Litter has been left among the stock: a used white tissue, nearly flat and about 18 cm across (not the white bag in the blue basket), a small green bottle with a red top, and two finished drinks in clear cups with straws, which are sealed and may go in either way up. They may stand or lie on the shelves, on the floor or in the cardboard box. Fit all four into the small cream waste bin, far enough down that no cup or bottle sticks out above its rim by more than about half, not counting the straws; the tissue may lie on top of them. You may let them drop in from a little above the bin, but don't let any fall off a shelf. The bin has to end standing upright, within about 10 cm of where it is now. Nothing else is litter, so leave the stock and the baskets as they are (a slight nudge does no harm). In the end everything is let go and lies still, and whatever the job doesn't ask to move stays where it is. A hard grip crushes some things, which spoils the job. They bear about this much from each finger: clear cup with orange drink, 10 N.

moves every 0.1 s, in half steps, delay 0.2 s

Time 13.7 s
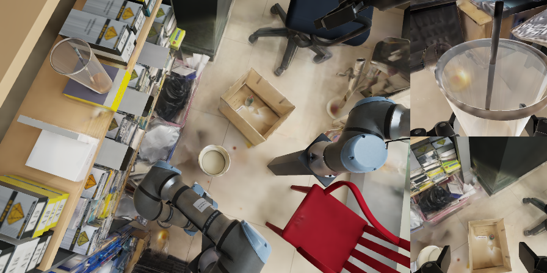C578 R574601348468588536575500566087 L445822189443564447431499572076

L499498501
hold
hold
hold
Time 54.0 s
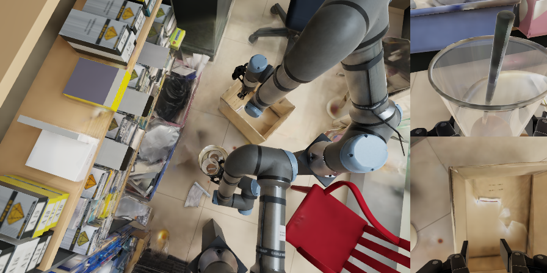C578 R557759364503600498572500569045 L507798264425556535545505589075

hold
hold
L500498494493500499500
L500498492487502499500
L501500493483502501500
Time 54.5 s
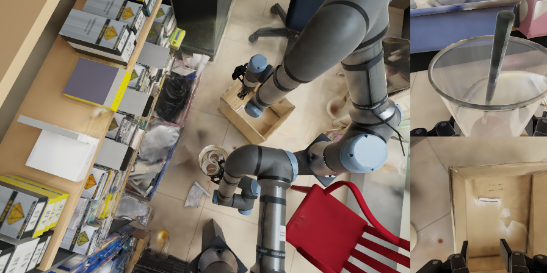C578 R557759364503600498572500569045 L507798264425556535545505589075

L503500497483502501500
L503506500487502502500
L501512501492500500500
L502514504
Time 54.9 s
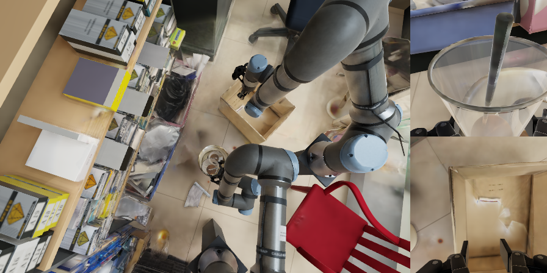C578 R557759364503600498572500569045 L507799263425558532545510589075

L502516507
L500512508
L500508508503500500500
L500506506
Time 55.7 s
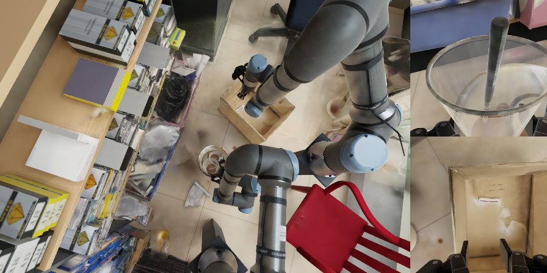C578 R557759364503600498572500569045 L507801264425558531545512588075

hold
L500500500500500500513
L500500500500500500513
L500500500499500499513
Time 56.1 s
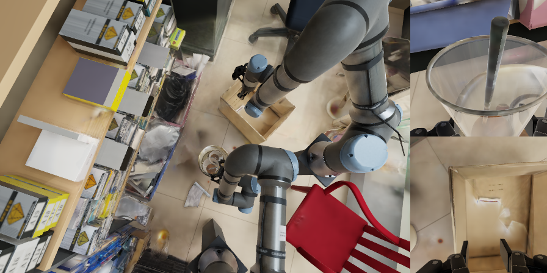C578 R557759364503600498572500569045 L507801264425558531546511588075

L500500500499500499513
hold
hold
hold
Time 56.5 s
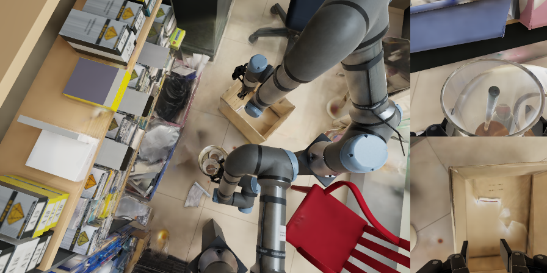C578 R557759364503600498572500569045 L507801264425558531546511588087

hold
hold
hold
hold
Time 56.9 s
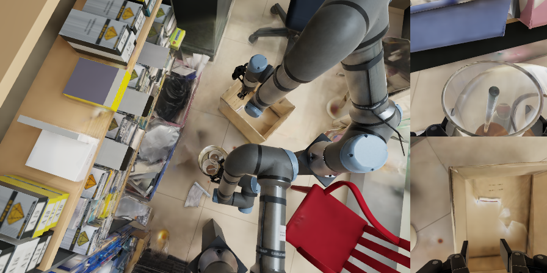C578 R557759364503600498572500569045 L507801264425559531546512588087

hold
L510498495
L519496491
L532494483499500499500
L540492480
L549490477498500496500
L554488474497500494500
L558488472498500493500
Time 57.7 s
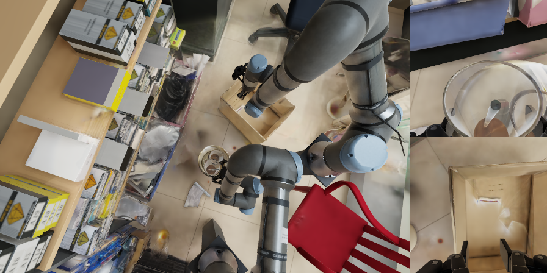C578 R557759364503600498572500569045 L511800263425559531546512588087

L561488469497500492500
L560488471498498493500
L557490471498498493500
L553490473497498494500
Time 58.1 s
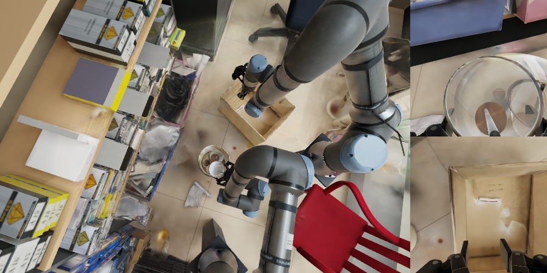C578 R557759364503600498572500569045 L518799259427562530546511588087

L549492474
L536494482
L522496488
L512498492
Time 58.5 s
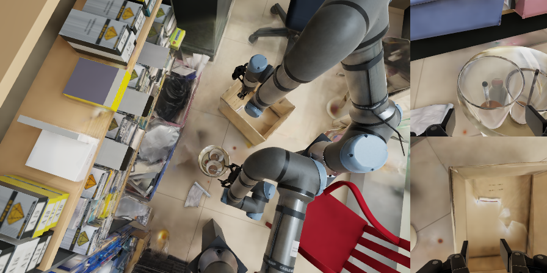C578 R557759364503600498572500569045 L524797256428563529545511588087

L507498495
L503500497
hold
hold
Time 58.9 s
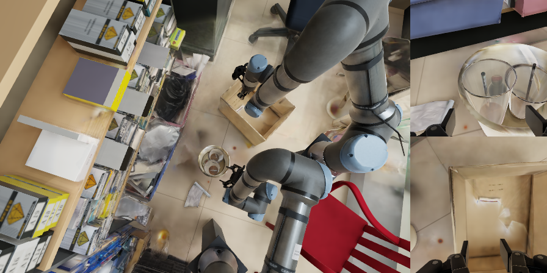C578 R557759364503600498572500569045 L526797255428564529545511588087

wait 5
L504486498
L508470497
L509450484494498492500
L512432473488498483500
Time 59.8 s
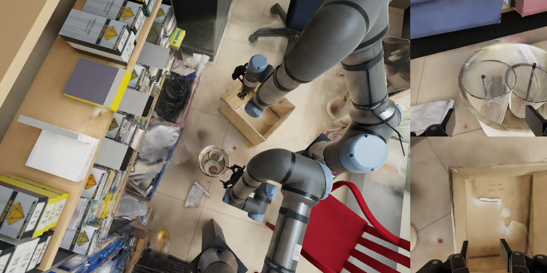C578 R557759364503600498572500569045 L526797255428564529545511588087

L515442440470494467500
L515456413454492452500
L537468381441492443500
L555474355431494436500
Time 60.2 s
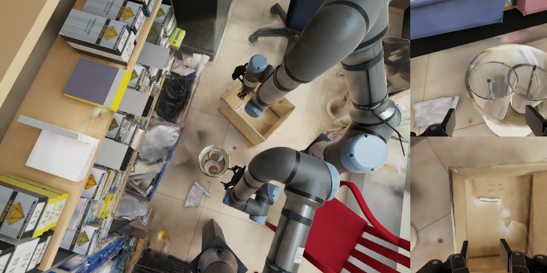C578 R557759364503600498572500569045 L528790251434572522545514588087

L547506347431496430500
L532536345434496428500
L487580373451494430500
L450612404466492431500
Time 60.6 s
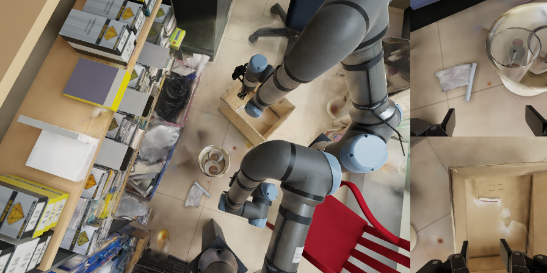C578 R557759364503600498572500569045 L532789236452588501548525584087

L411636443485490440500
L387648472499490448500
L374652495510490454493
L364652505515490460493
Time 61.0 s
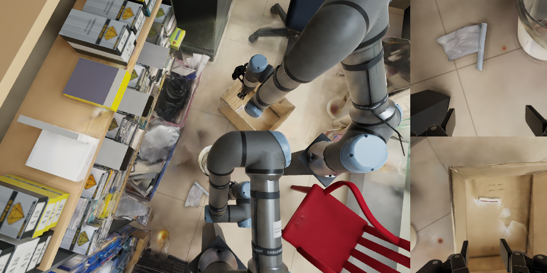C578 R557759364503600498572500569045 L527800224479596484552525581087

L372640509516492465491
L382630510514492470490
L403604508512494475495
L422584507511494480500
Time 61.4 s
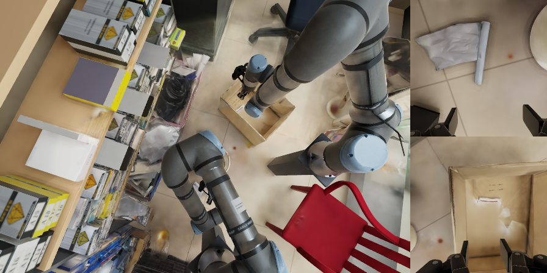C578 R557759364503600498572500569045 L512818224497599488552512584082

L448556503507496487500
L469536501505498491500
L483520501
L493512499
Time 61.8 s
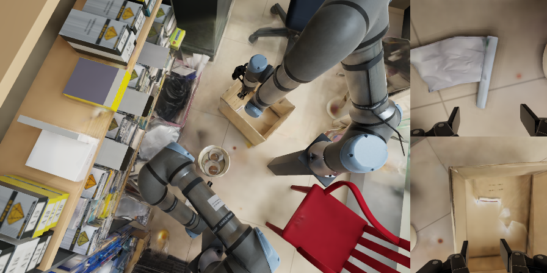C578 R557759364503600498572500569045 L502829225506600492551504586078

L497506500
hold
hold
hold
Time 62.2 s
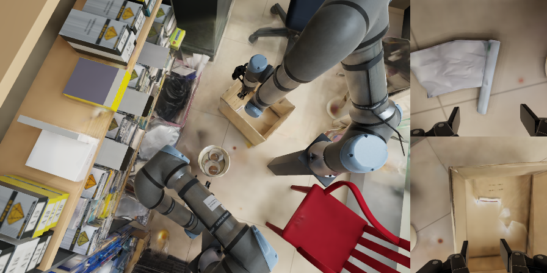C578 R557759364503600498572500569045 L500830225508599493551502586078

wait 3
L503514497
L505528494500502500500
L508556491500504500500
L511580488500506500500
L511588488
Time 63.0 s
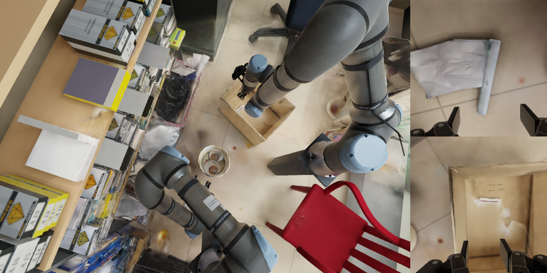C578 R557759364503600498572500569045 L500832225508599493551502586078

L511592488
L510582490
L507572493
L504550493
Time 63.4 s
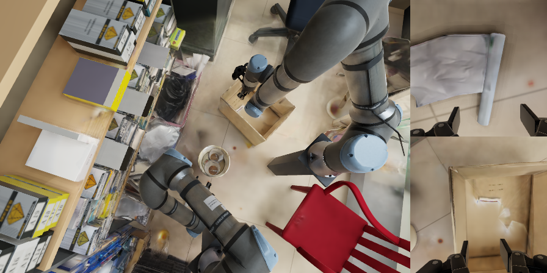C578 R557759364503600498572500569045 L502842224508599493553502585078

L501532496
L500518497500502500460
L499508499500502500460
L500504500500502500460
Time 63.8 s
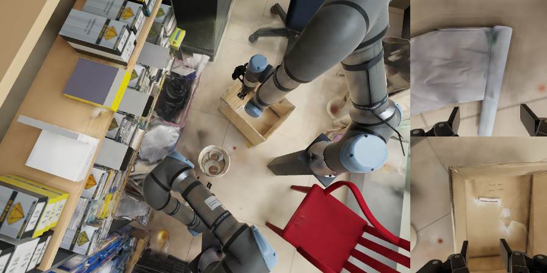C578 R557759364503600498572500569045 L502849223508599493553502585078

hold
L500500500500500500460
L500500500500500500460
L500500500500500500463
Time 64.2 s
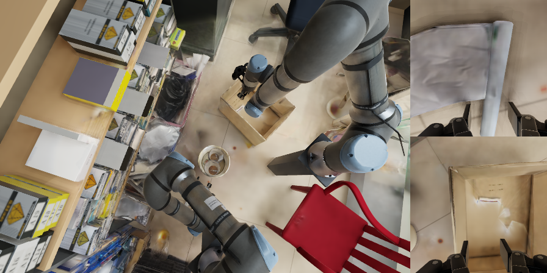C578 R557759364503600498572500569045 L502849223508599493554502584044

L500500500500500500463
L500500500500500500470
L500500500500500500475
L500500500500500500475
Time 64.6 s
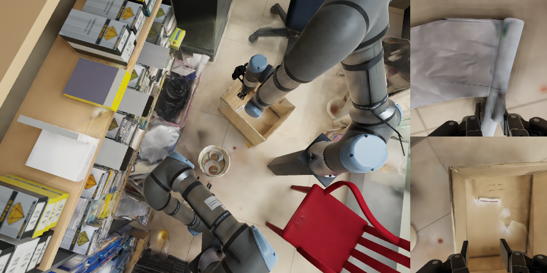C578 R557759364503600498572500569045 L502850223508599493554502584025

L500500500500500500475
hold
hold
hold
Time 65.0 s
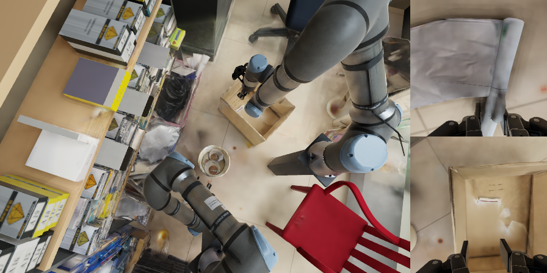C578 R557759364503600498572500569045 L502850223508599493554502584025

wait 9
L503482500
L506464497
L514424497499502501490
L518390498496504504490
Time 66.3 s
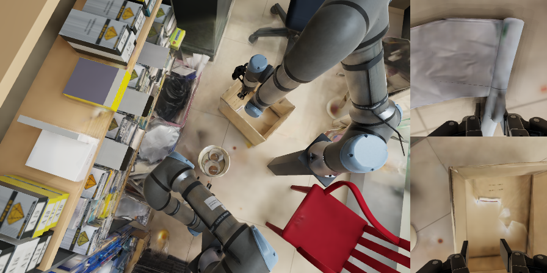C578 R557759364503600498572500569045 L503849222508599493554502584025

L531348496490516507490
L544316494485524513490
L556294492477538519490
L568282492470550524490
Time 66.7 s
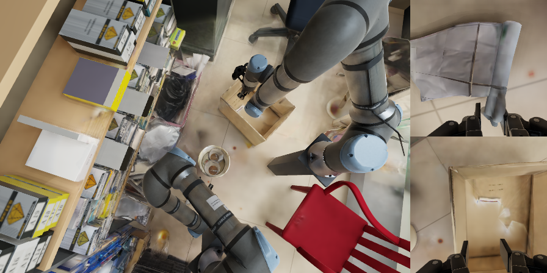C578 R557759364503600498572500569045 L505838222507599491556504583025

L575276493466558525490
L579274494466564525490
L579272503467566521490
L578270510467566515490
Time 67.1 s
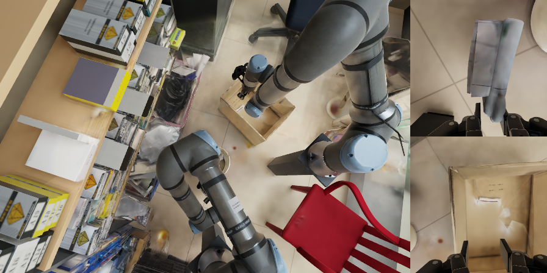C578 R556759364503600498572500569045 L512813221496598479569518570025

L576270521471566508490
L575272531473566500490
L570276551480564487490
L565280568485564475490
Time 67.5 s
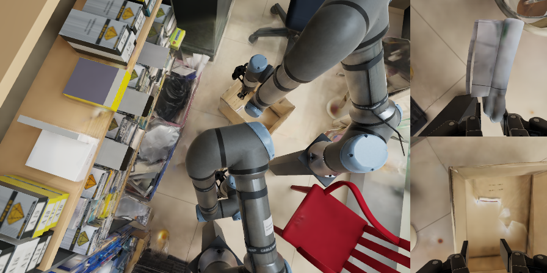C578 R556759364503600498572500569045 L522786223482593469584531545025

L551302601498560455490
L539320629512558437490
L516368654528552425490
L495408673542546419490
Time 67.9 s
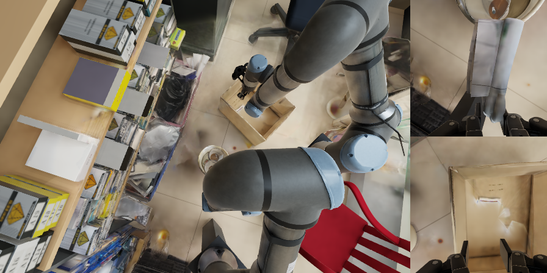C578 R556759364503600498572500569045 L530757233484594468596522517025

L471466670548544430490
L452510663553542443490
L448536629544538464490
L448550594535534483490
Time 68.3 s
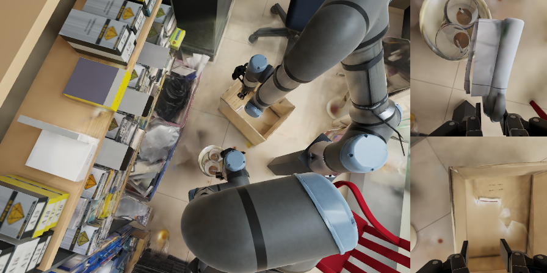C578 R556759364503600498572500569045 L530748250508598482600492501025

L463542558522524493490
L476528535513514498490
L487516517506508500490
L493508510
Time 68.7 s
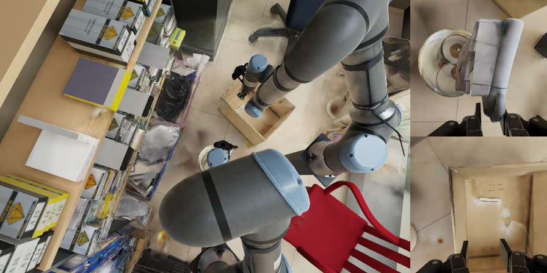C578 R556759364503600498572500569045 L524753263517598495597482485025

L496504504
hold
hold
hold
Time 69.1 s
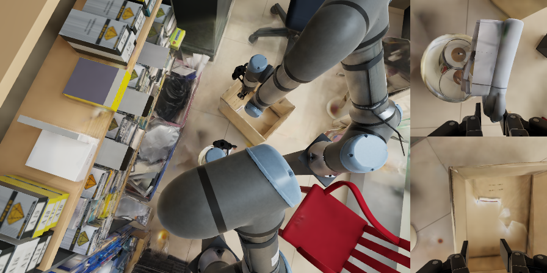C578 R556759364503600498572500569045 L523755264517598496597482482025

hold
hold
hold
hold
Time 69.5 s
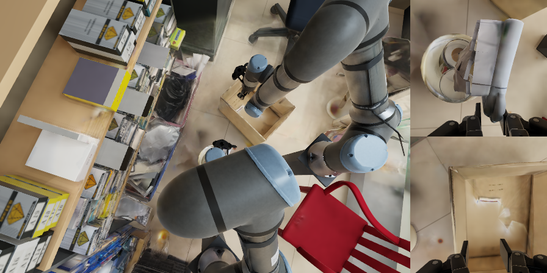C578 R556759364503600498572500569045 L523755264517598496597482482025

hold
hold
hold
hold
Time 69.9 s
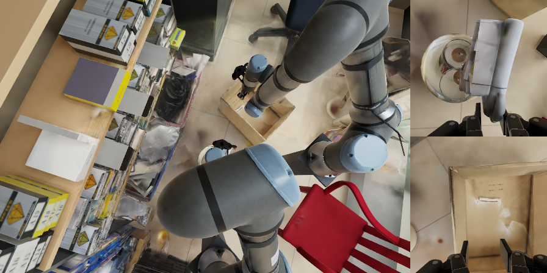C578 R556759364503600498572500569045 L523755264517598496597482482025

hold
hold
hold
hold
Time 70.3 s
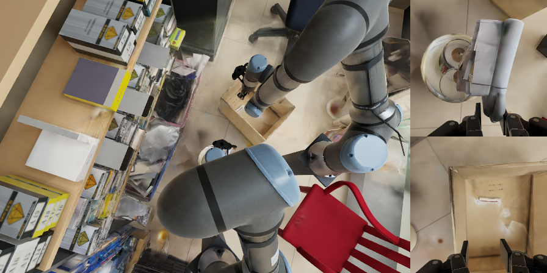C578 R556759364503600498572500569045 L523755264517598496597482482025

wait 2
L497516500
L494532497
L489562498
L484588496
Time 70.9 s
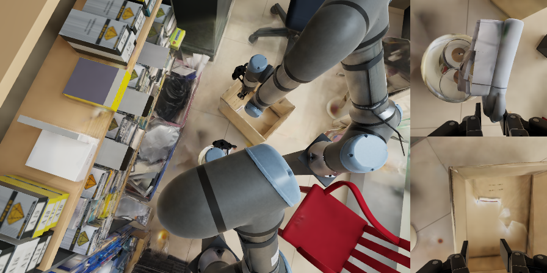C578 R556759364503600498572500569045 L523755264517598496597482482025

L484606496
L484618496
L489624498
L490626499
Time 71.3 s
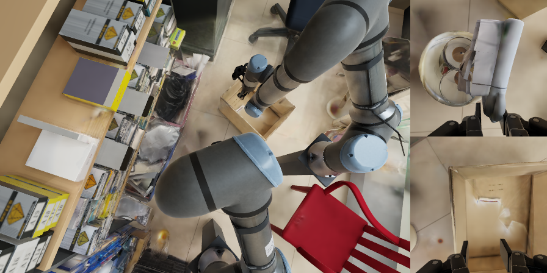C578 R556759364503600498572500569045 L521765264517598496597482482025

L493628499
L494626500
L496614499
L496600499
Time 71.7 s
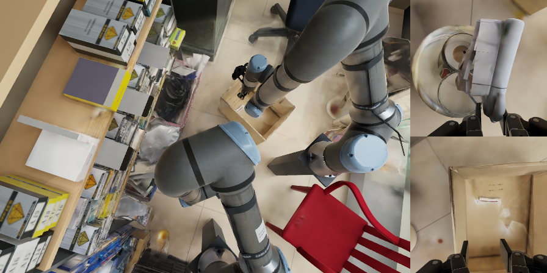C578 R556759364503600498572500569045 L520778264517598496597482482025

L499572499
L499546499
L499528499
L499514499
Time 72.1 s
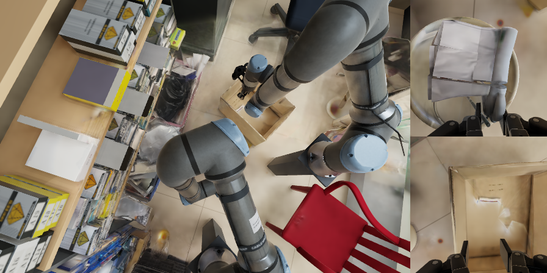C578 R556759364503600498572500569045 L520790264517598496597482482024

L500508497
L501506499
L501504499
hold
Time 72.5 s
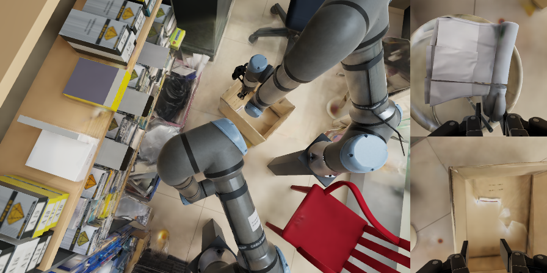C578 R556759364503600498572500569045 L520792264517598496597482482024

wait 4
L494500500500496500490
L490502499500490500490
L487504499500486500490
L483504498500482500490
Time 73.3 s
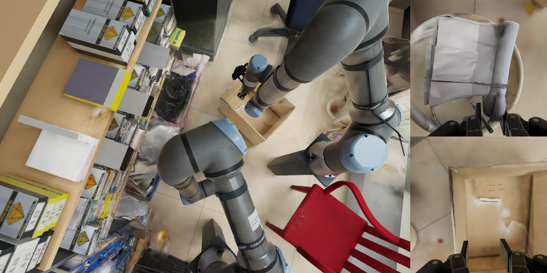C578 R556759364503600498572500569045 L519793264517598497597483483024

L489504498500486500534
L491502497500490500534
L494502497500494500534
L497500497500496500534
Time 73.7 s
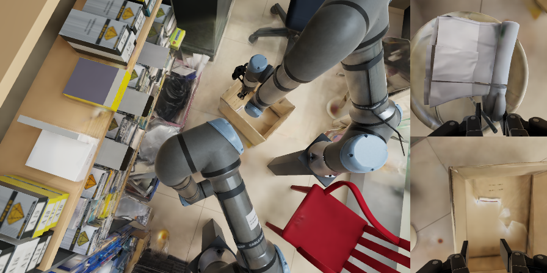C578 R556759364503600498572500569045 L518793264517598498598483489024

L499500499500498500529
L499500499500498500512
hold
hold
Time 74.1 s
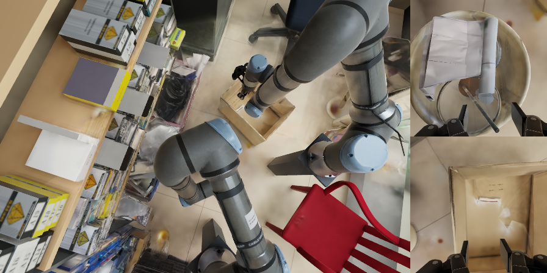C578 R556759364503600498572500569045 L517794264517599498598483490058

hold
hold
hold
hold
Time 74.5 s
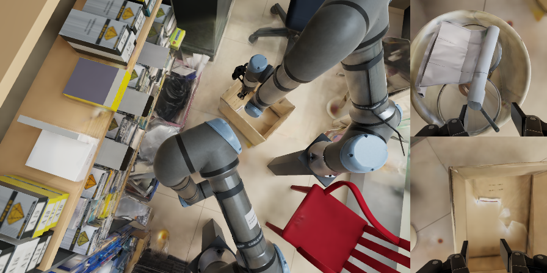C578 R556759364503600498572500569045 L517794264517599498598483491058

hold
L503486500
L503472500
L501442501
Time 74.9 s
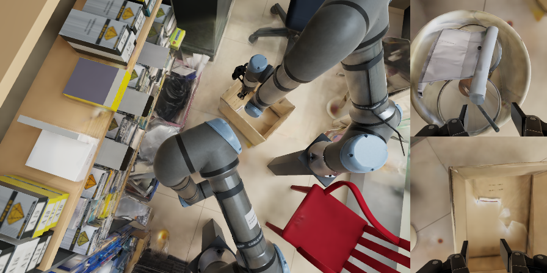C578 R556759364503600498572500569045 L517794264517599498598483491058

L500414503
L500394503
L499380501
L499392501
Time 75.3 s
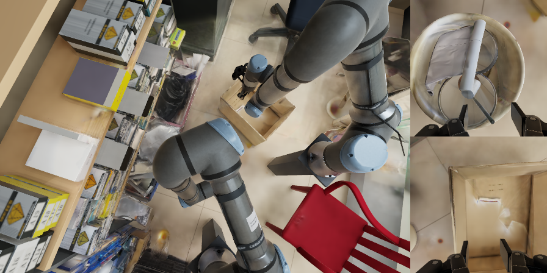C578 R556759364503600498572500569045 L517786264517598498598483491058

L499404501
L499434501
L499458501
L499476501
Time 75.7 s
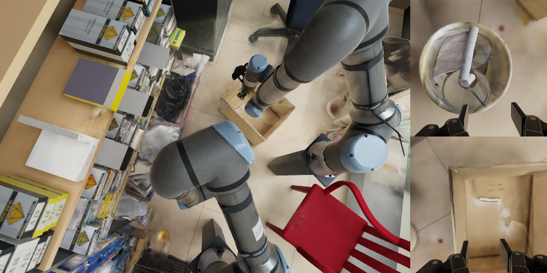C578 R556759364503600498572500569045 L517775264517598498598483491058

L499486501
L499492501
L499496501
hold
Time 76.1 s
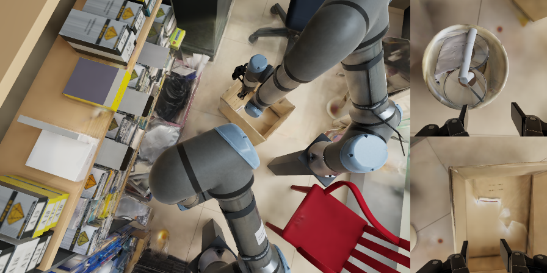C578 R556759364503600498572500569045 L517771264517598498598483491058

hold
hold
hold
hold
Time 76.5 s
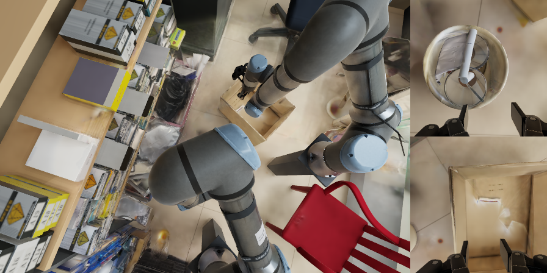C578 R556759364503600498572500569045 L517771264517599498598483491058

hold
hold
hold
hold
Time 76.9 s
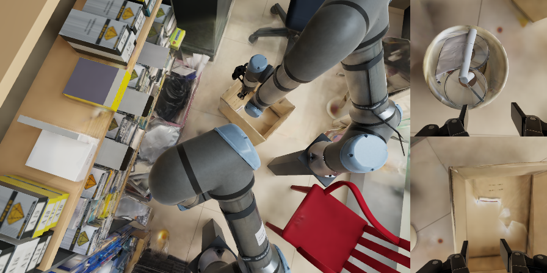C578 R556759364503600498572500569045 L517771264517599498598483491058

hold
hold
hold
hold
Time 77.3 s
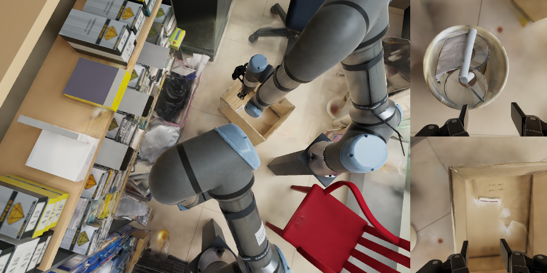C578 R556759364503600498572500569045 L517771264517599498598483491058

hold
hold
hold
